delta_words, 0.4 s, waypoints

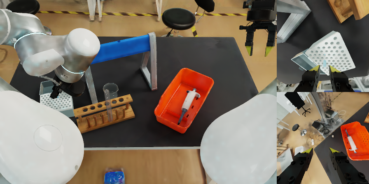R 420 533 609, 1 79 -61, -76 41 51, 46. L -328 759 606, -47 87 16, -31 1 -95, 22. Camera 856, 1 78 63, 100 -2 0

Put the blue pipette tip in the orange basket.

R left 1 tipaway 0 open 1 L right 1 down 8 tipaway 0 close 1
